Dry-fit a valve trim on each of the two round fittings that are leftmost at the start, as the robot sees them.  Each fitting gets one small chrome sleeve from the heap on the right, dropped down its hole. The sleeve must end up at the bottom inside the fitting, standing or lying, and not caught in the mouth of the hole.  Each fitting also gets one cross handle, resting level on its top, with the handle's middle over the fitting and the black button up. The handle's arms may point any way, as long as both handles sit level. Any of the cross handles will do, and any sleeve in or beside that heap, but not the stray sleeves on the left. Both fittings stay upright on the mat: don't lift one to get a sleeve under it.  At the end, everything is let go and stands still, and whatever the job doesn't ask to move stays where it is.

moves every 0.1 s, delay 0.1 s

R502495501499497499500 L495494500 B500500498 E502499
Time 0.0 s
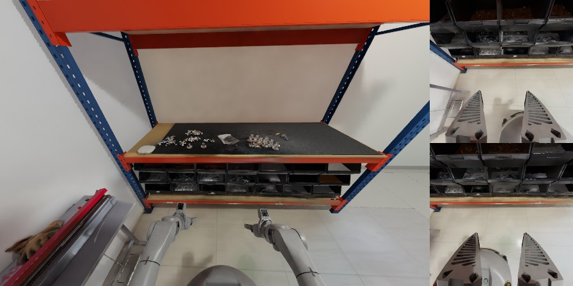C532 R563717342499587550600503498119e554609228 L450712353500586551600501498119e439610232 E500533

R504491502498495499500 L490488499501501500500
R508479505497488498488 L476473497502503500494
R513469507495482496488 L465462494502504500494
R521462510494479494484 L456453493502505500491
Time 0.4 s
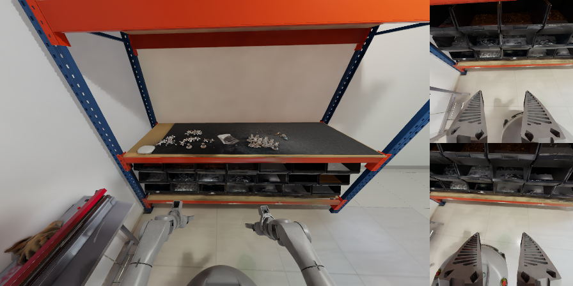C532 R558712342492589544599502514106e558612231 L436704353503585553600500495113e427609228 E500533

R524459512494478493490 L456450493502505500494
R524457513494478494484 L454448493503505501491
R525456513494478494490 L456448493503506500494
R527455514495478493485 L456449493502506500491
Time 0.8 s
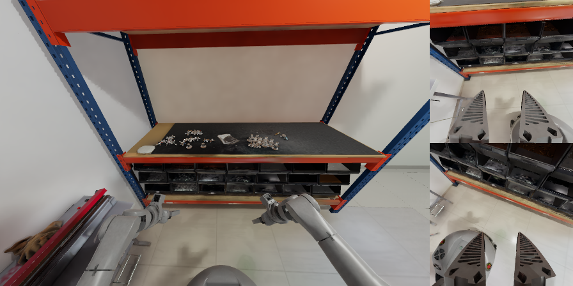C532 R563698344486593533591499541087e579609242 L421685351507582556599499489102e414604223 E500533

R528455515495478493490 L456449493502506501494
R532448517493485492480 L456449493502506501491
R535439522493493492485 L457449493502505500494
R544425524491499490477e556392583 L457449494503505500491
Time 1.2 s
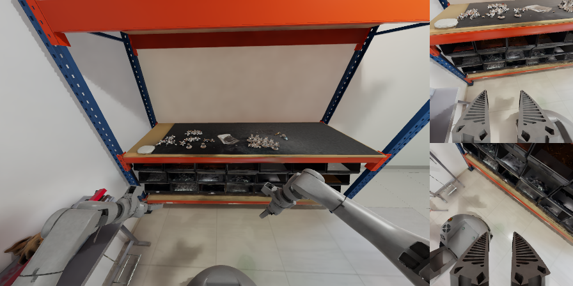C532 R567685346484597520577500564062e602595259 L403663350512580559598498482089e399592218 E500533

R556408530489503488485e544375587 L458450493503506500494
R563398535490506487479e529370580 L460455494502506500492
R565391536490509487487e517365572 L463459495501505501500
R559399534492509489489e509380557 L474471496501503501500
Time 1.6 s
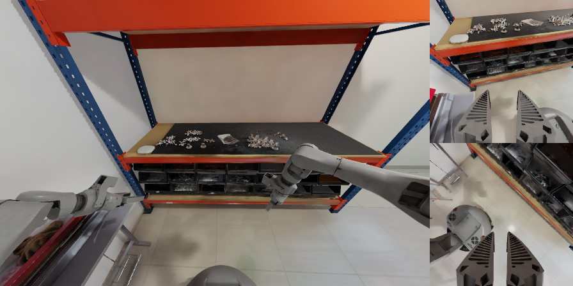C532 R573670347492600505573503568027e613568281 L384641348518577561597498474076e388579215 E500533

R554407534495509490500e504395543 L484482497501502500500e489480496
R542424532499508493500e502421528 L493493498e493487497
R526444529502506496500e501448515 L495499499
R506468526505503499500
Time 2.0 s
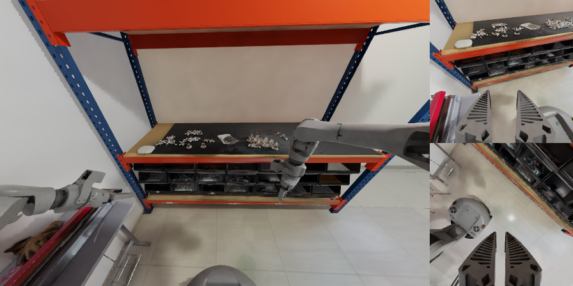C532 R586652352501600498578501563024e614547292 L380636347519577561596498472076e385573214 E500533

R497493506
hold
B505499500
B510499500
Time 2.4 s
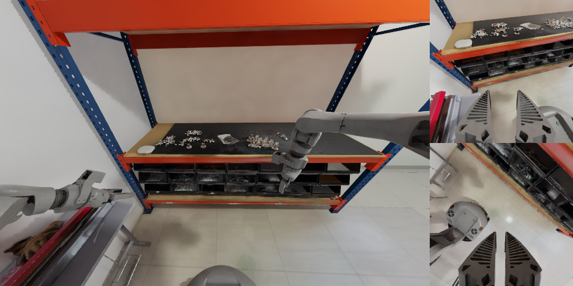C532 R587647355501600501579499562024e614543293 L380636347519577561596499472076e385573214 E500533

B515498500
B519497500
B521497500
B521496500
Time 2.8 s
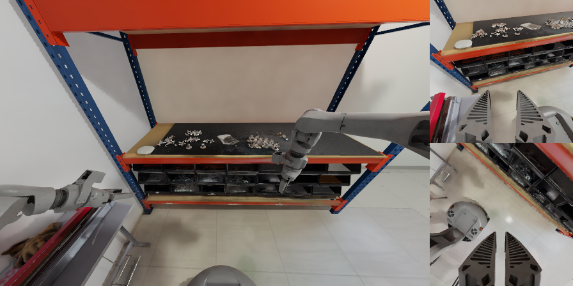C532 R592642358501600501579499561024e619538296 L385632351519577561596499472076e389568218 E500533

B521496500
B521496500
B521496500
B522496500
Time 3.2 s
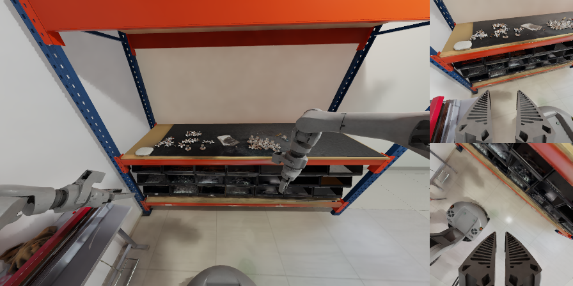C533 R590645354501600501579499561024e617541291 L384634346519577561596499472076e388571213 E500533

B522496500
B522496500
B522496500
B521496500
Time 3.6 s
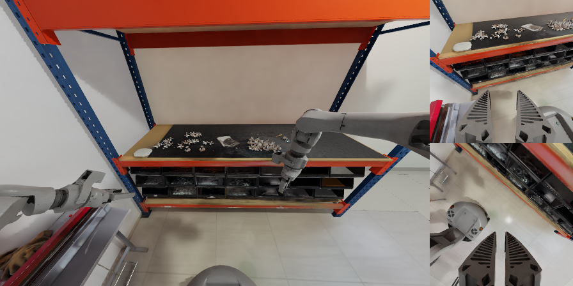C533 R590646357501600501578499563024e619542295 L384635346518577562596499473076e390572213 E500533

B521496500
B521497500
B521497500
B522496500
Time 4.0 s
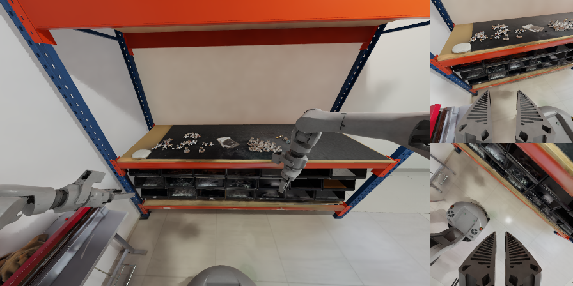C532 R589644356501600501579499561024e616540294 L382633349519577561596499471076e386570216 E500533

B522496500
B522496500
B522496500
B521496500
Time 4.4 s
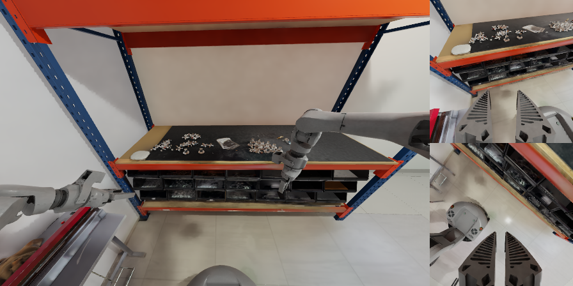C532 R586646359501600501580499561024e612542296 L379635354520577561596499471076e382572220 E500533

B521496500
B521496500
B521496500
B522496500
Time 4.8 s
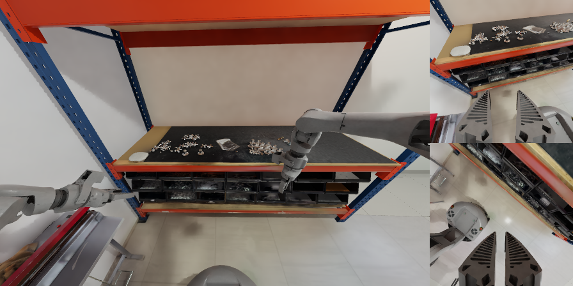C532 R592641355501600501579499561024e619537292 L385630348519577561596499472076e389567214 E500533

B522496500
B522496500
B522496500
B521496500
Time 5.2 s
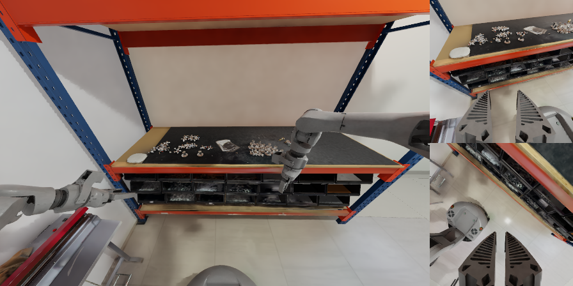C532 R591643356501600501579499561024e618539293 L384633349519577561596499471076e387569216 E500533

B521496500
B521496500
B521496500
B521496500
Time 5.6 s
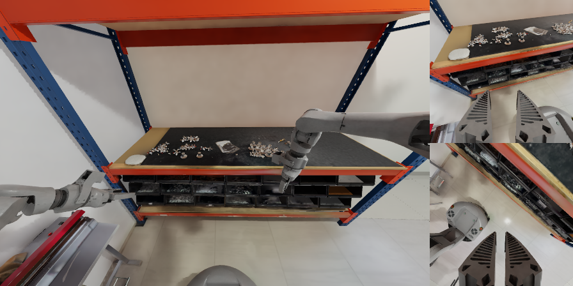C532 R589644356501600501579499561024e616539294 L382633350519577561596499471076e386570216 E500533

B522496500
B522496500
B522496500
B522496500
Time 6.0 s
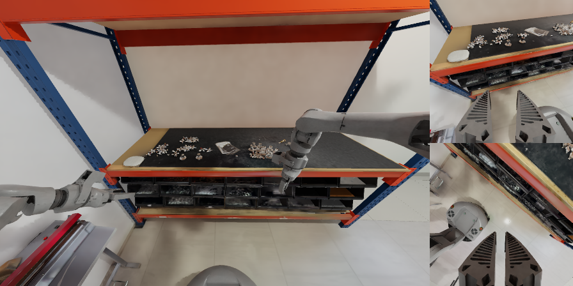C533 R591645355501600501580499561024e618541293 L384634350520577561596499471076e387571216 E500533

B521496500
B521496500
B521496500
B521497500
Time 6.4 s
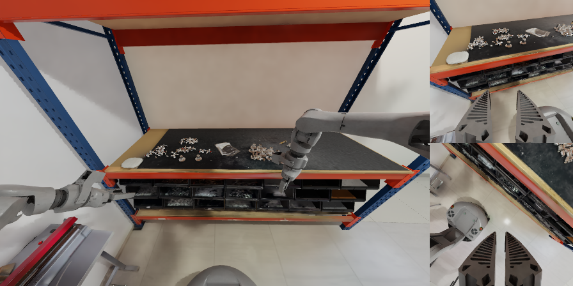C533 R591647359501600501579499561024e618542296 L385636351519577561596499472076e389573218 E500533

B522497500
B522496500
B522496500
B522496500
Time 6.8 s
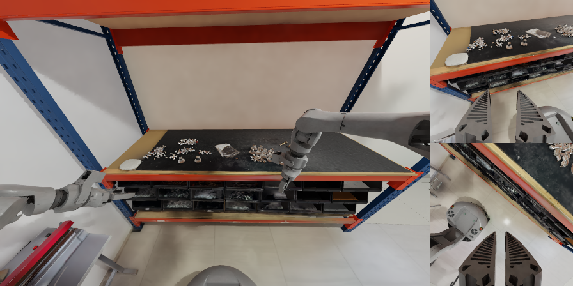C532 R593643359501600501579499561024e620539297 L386633351519577561596499472076e391569218 E500533

B521496500
B521496500
B521496500
B521496500
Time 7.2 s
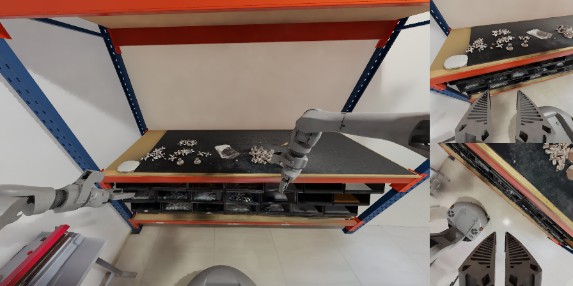C532 R591642356501600501579499562024e618537294 L384631348519577561596499472076e389568215 E500533

B521496500
B522496500
B522496500
B522496500
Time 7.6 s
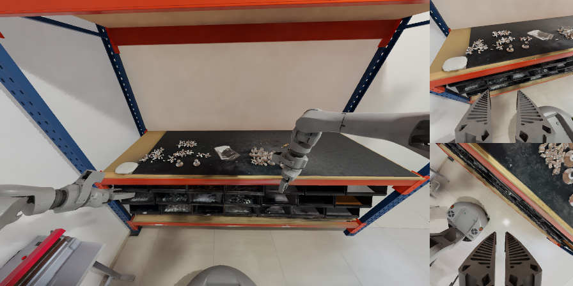C532 R593644362501600501579499561024e620540299 L386634356520577561596499471076e389570223 E500533

B522496500
B521496500
B521496500
B521496500
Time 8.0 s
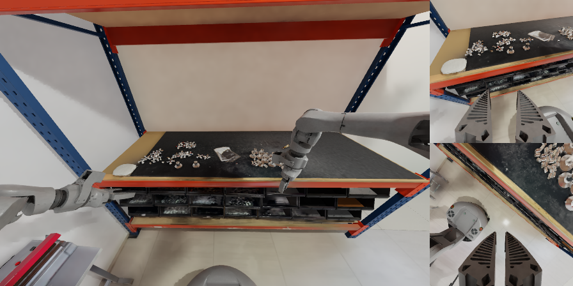C532 R586645356501600501579499561024e613541293 L379634350520577561596499471076e382571216 E500533

B521496500
B521496500
B522496500
B522496500
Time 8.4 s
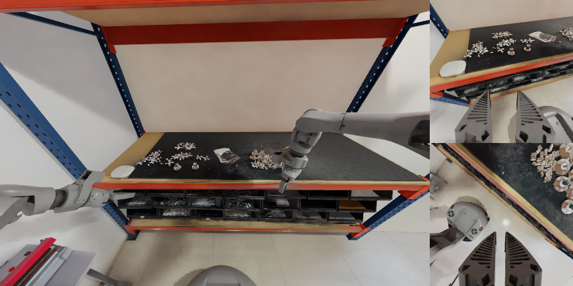C532 R590646355501600501579499561024e617542292 L383636348520577561596499471076e386572215 E500533

B522496500
B522496500
B521496500
B521496500
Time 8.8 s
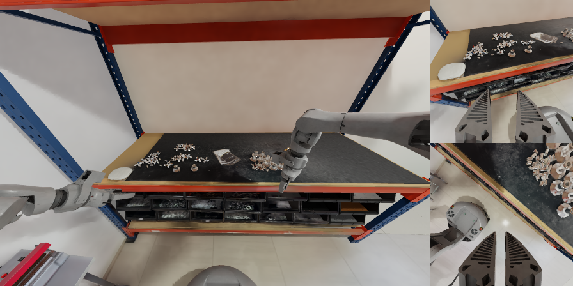C532 R592643357501600501579499562024e619539294 L385633348519577561596499472076e389569215 E500533

B521497500
B521497500
B522497500
B522496500
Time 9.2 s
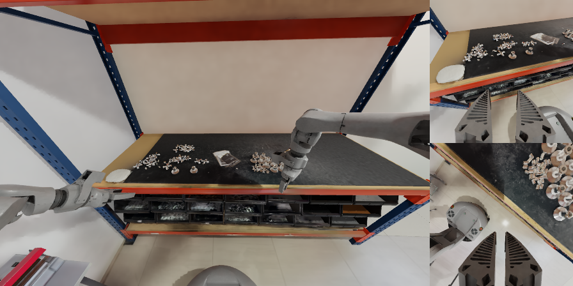C532 R591642360501600501579499561024e619538298 L385631352519577561596499472076e389568219 E500533

B522496500
B522496500
B521496500
B521496500
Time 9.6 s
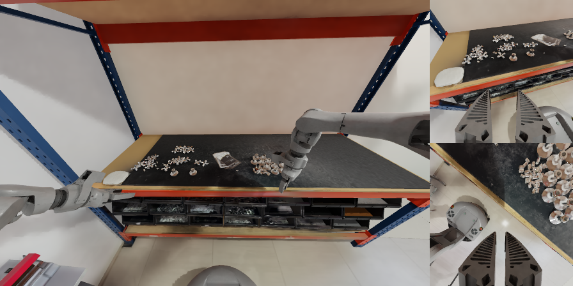C532 R592646356501600501579499562024e619542293 L385636347519577561596499472076e390572214 E500533

B521496500
B521496500
B522496500
B522496500
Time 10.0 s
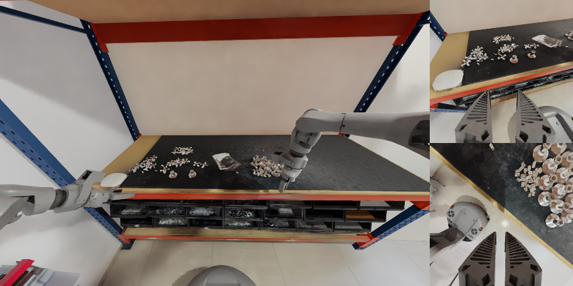C533 R591643355501600501580499561024e617538292 L384632349520577561596499471076e387569216 E500533

B522496500
B521496500
B521496500
B521496500
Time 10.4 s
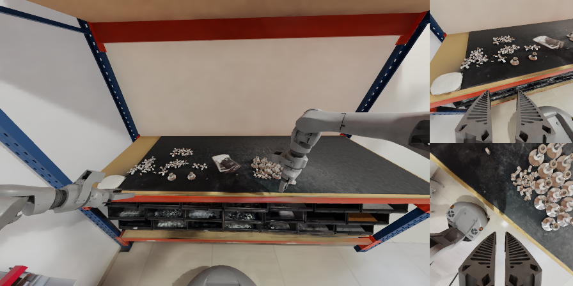C532 R593644356501600501579499561024e620540294 L386633349519577561596499472076e390570216 E500533

B521496500
B522496500
B522496500
B522496500
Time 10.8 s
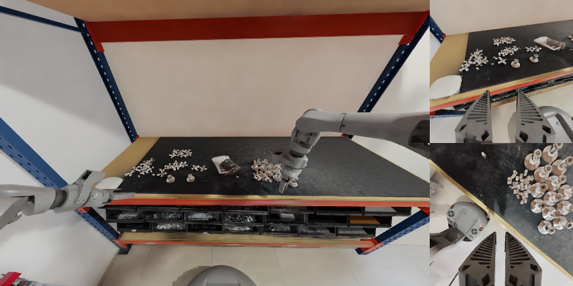C533 R591647359501600501579499562024e618543296 L384636349519577561596499473076e389573216 E500533

B522496500
B521496500
B521496500
B521496500
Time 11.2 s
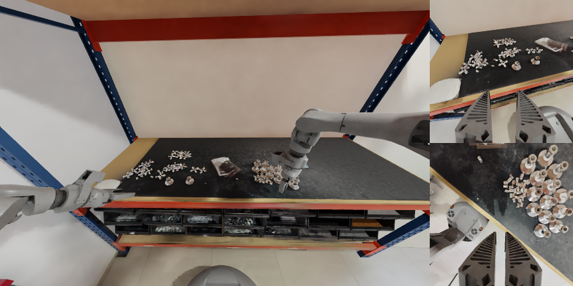C532 R591643356501600501579499561024e618539294 L385632349519577561596499472076e389569215 E500533

B521496500
B522496500
B522496500
B522496500
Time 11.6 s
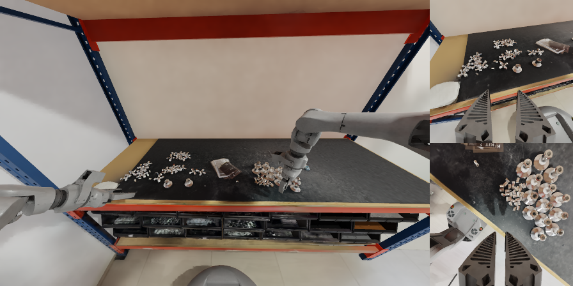C533 R590645357501600501579499561024e617540294 L383634351520577561596499471076e387571217 E500533

B521496500
B521496500
B521496500
B521496500
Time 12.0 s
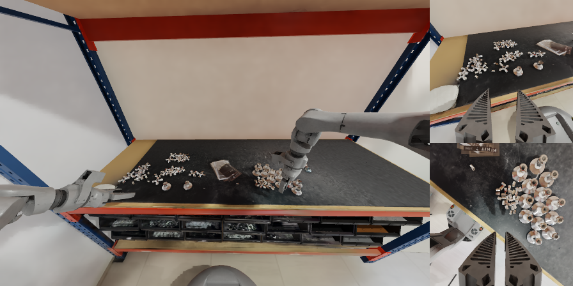C532 R593639358501600501579499562024e620535296 L386629350519577561596499472076e391565216 E500533

B522496500
B522496500
B522496500
B522496500
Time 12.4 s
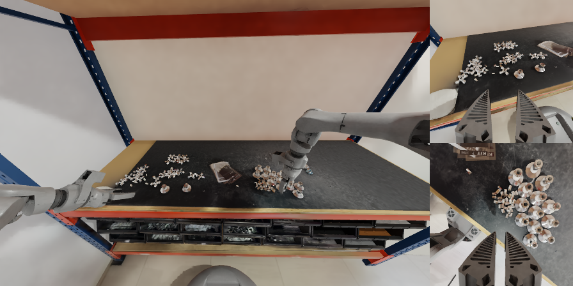C532 R589646359501600501579499561024e616542296 L382636352519577561596499472076e386572218 E500533

B521496500
B521497500
B521497500
B516497500
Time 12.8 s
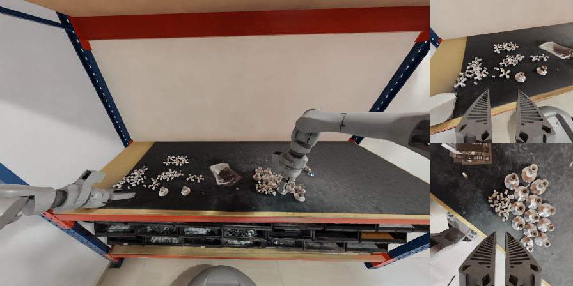C532 R589639360501600501579499561024e616535297 L382629353519577561596499472076e386565219 E500533

B512497500
B507498500
hold
hold
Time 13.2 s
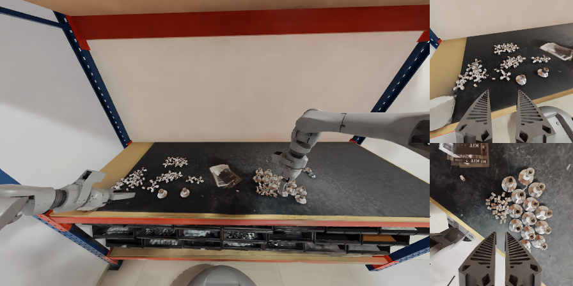C532 R590643355501600501579499561024e617539293 L384633347519577561596499472076e388569214 E500533

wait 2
R496501502500497500500
R493502505500494500500
R484503512500488501500
R476503518501484501500e487483516
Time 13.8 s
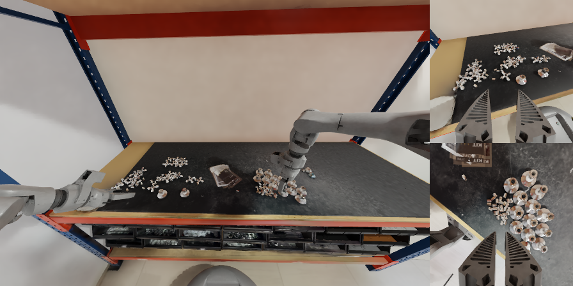C532 R588644356501600500575500566024e616538294 L384633347519577561596499472076e388569214 E500533

R469502523502480501500e482481520
R466498531503477501500
R465501528502476501500
R465504525501477500500
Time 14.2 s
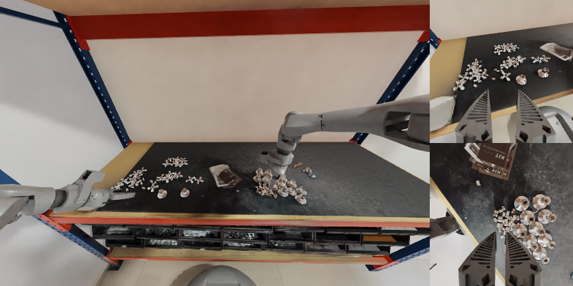C532 R576646366499600501550500586024e608533302 L384633347519577561596499472076e388569214 E500533

R466505523500477500495
R467506522500477501495
R473511518501481501500
R479518512500486500500
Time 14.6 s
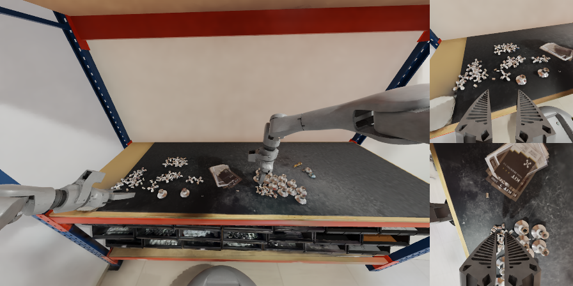C532 R564647375498600501526499597019e600532308 L384633347519577561596499472076e388569214 E500533

R490523503499493500500
R496525499
R501520498
R500514499
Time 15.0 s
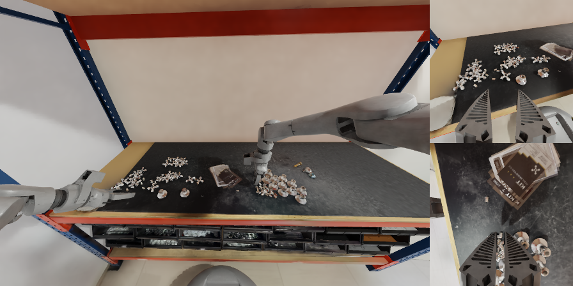C532 R560655377497600501517500598019e596537310 L384633347519577561596499472076e388569214 E500533

R500508500
R500504500
R500502500
R501502500
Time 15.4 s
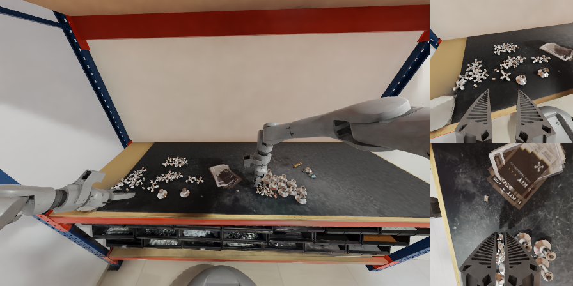C532 R560657377498600501517500598019e595538310 L384633347519577561596499472076e388569214 E500533

R501502500
R501502500
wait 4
R501503500
R501505500500501499500
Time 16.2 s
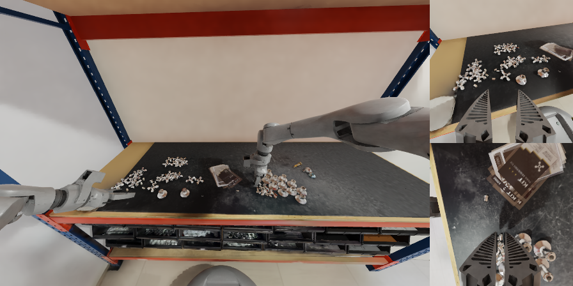C532 R560658377498600501517500599019e595539310 L384633347519577561596499472076e388569214 E500533

R502505500
R501504499500502500500
R501504499
R501504499
